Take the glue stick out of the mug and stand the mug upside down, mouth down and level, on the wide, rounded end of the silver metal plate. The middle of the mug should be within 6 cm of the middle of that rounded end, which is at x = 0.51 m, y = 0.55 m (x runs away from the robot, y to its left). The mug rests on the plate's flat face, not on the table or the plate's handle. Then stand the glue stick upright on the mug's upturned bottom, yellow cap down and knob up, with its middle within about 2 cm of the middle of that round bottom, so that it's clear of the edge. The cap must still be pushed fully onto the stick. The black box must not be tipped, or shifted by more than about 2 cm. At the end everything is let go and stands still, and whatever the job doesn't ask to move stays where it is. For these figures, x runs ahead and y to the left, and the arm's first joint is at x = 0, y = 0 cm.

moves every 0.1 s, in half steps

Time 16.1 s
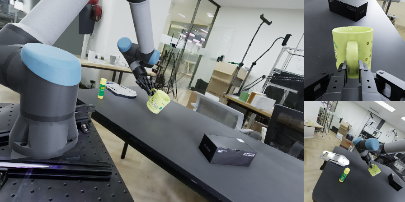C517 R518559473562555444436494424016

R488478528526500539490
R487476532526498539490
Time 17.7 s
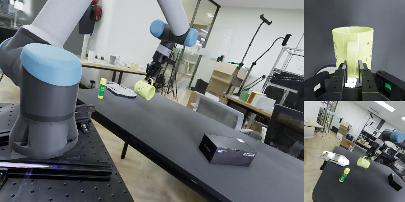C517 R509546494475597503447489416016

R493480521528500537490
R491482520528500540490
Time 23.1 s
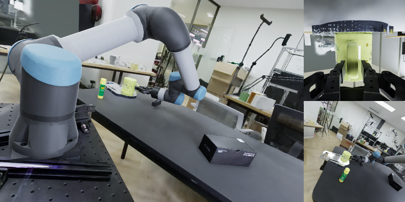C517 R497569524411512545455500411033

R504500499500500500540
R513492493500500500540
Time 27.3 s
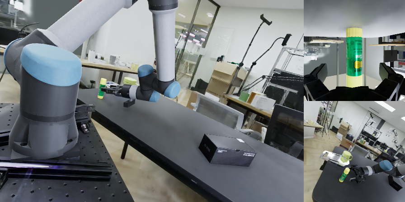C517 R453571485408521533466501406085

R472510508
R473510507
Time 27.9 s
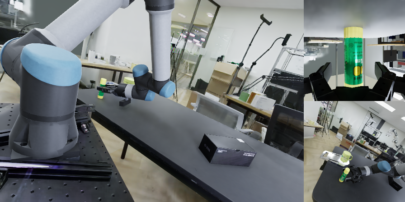C517 R448572487408521532467501406071

R499502499499500501460
R499502499499500501460
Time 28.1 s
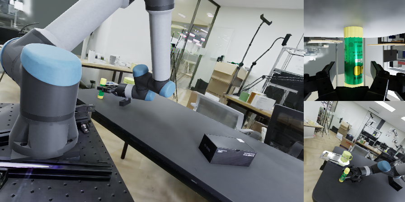C517 R448572487408521532467500406049

R499502499500500500460
R500502500500500500460
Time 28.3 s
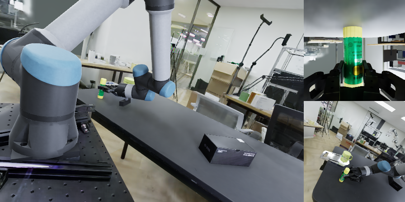C517 R448572487408521532467500406028

R500502500500500500473
R500502500500500500472
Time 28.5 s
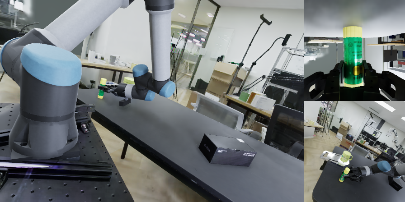C517 R448572487408521532467500406028

R500504500500500500472
R500502500
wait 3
R499490499
R499478499
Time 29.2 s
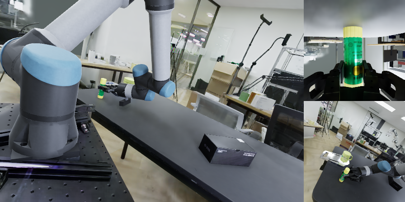C517 R448571487408521532467500406028

R507474507493502504490
R514476517487506510490
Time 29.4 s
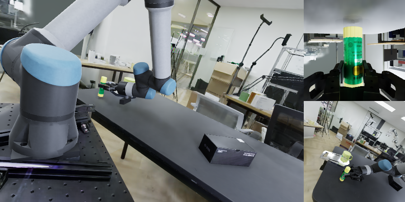C517 R448569487408520532466498406028

R526472536476510518490
R533466546470512524490
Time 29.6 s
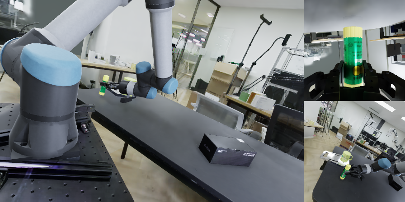C517 R449567489408518533465492407028

R546456559467512529490
R551452565468514531490
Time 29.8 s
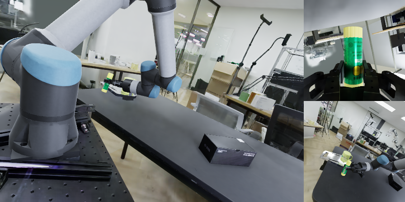C517 R454562496407513536462476411028

R559444576471514533490
R562442579470512535490
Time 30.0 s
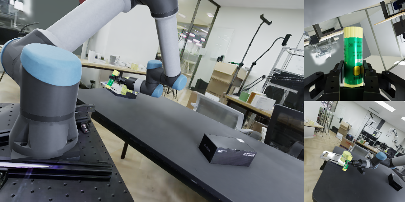C517 R457559500408508538462467414028

R564440583471510536490
R564442580471510536490
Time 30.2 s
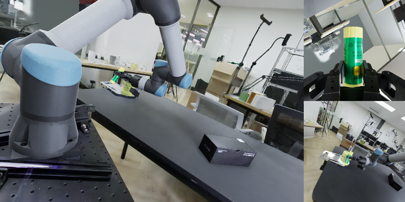C517 R464551510409500541464452420028

R562444579473510535490
R559444576473508535490
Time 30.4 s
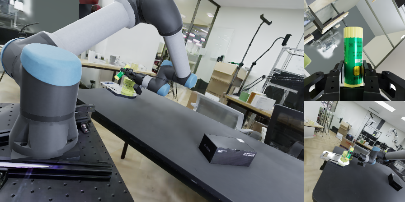C517 R470546517410493544468441426028

R554450570473504535490
R550454566474502533490
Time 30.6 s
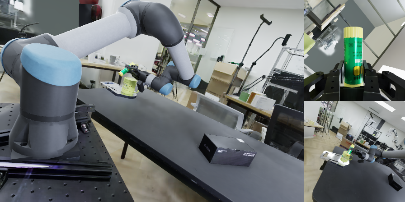C517 R474541523412487546474432432028

R540464553473500532490
R533470546470500529490
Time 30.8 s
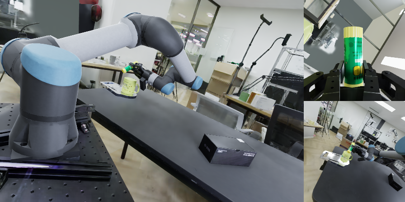C517 R478537528414483547481424438028

R523480533468496528490
R519484526468494525490
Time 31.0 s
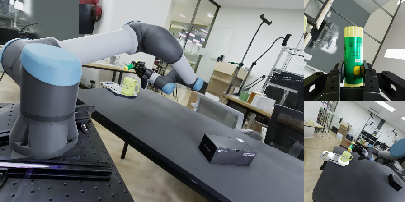C517 R480535531415480548488417446028

R510494513456490529490
R503498506443488533490
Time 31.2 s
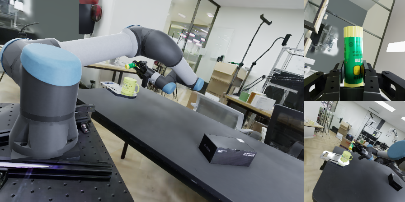C517 R481535532415480548497410457028

R497502500421482545490
R500500500410478554490
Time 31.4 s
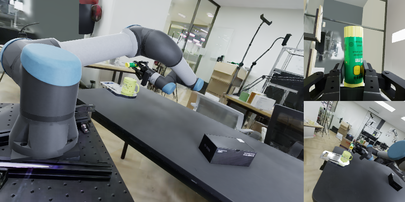C517 R481535532415479549513403481028

R500500500399474559490
R500500500396474559490
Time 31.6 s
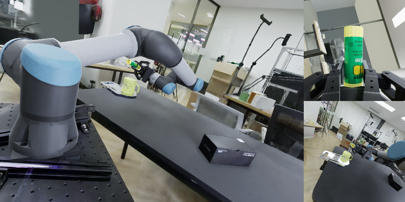C517 R481535532415479548531406514028

R500500500394474560490
R500498500394474560490
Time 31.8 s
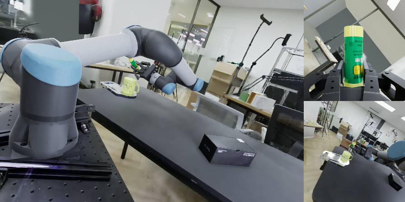C517 R481535532415479548545423546028

R500498500394474560490
R500500500394474560490
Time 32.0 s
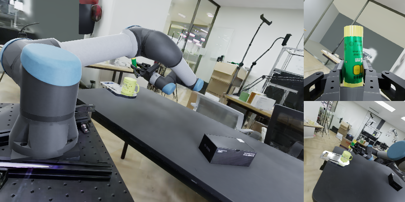C517 R481535532415479548552452571028

R500498500407478553490
R500496500420480547490
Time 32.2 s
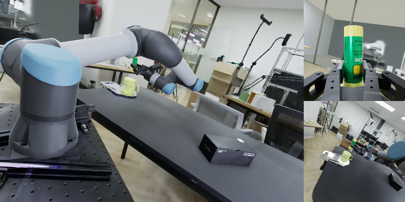C517 R481535532415479548552484584028

R500498500453488526490
R500500500480494511490
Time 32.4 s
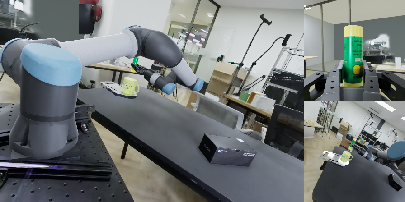C517 R481535532415479548549500587028

hold
hold
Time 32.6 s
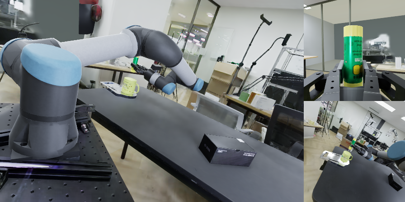C517 R481535532415479548549500587028

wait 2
R500510500
R500522500
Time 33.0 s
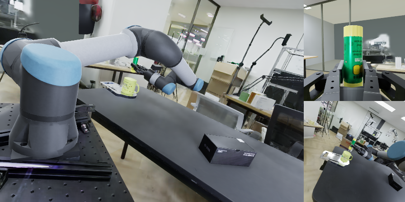C517 R481536532415479548549500587028

R500530500
R500530500
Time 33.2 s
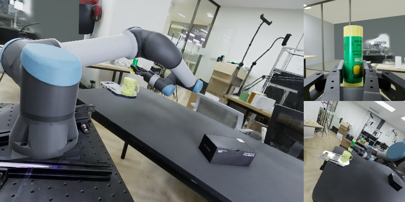C517 R481538532415479548549500587028

R500528500
R500526500
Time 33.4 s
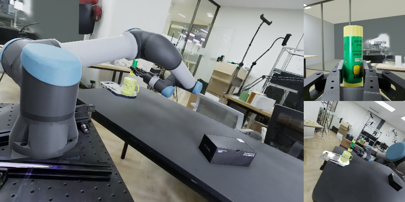C517 R481540532415479548549500587028

R500524500
R500524500
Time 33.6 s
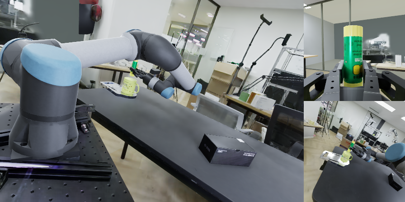C517 R481542532415479548549500587028

R500522500
R500520500
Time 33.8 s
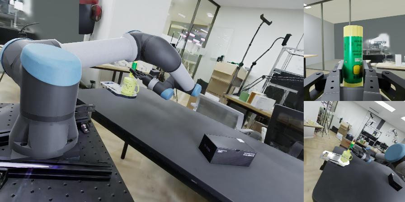C517 R481544532415479548549500587028

R500516500
R500516500
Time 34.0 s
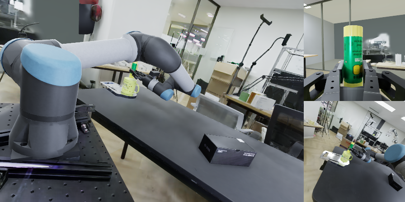C517 R481545532415479548549500587028

R500514500
R500512500
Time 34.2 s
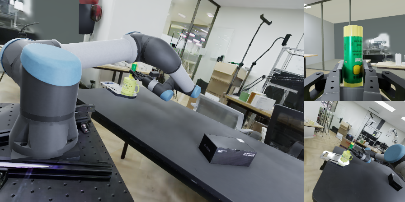C517 R481546532415479548549500587028

R500510500
R500508500
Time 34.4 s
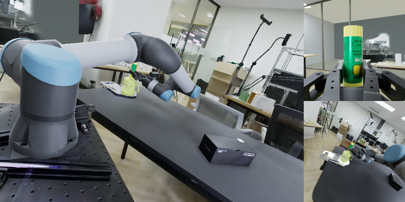C517 R481546532415479548549500587028

R500506500
R500506500
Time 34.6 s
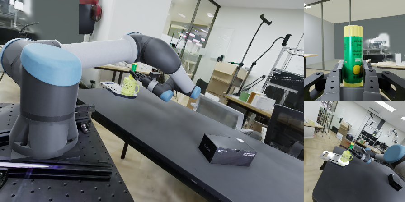C517 R481547532415479548549500587028

R500504500500500500540
R500502500500500500540
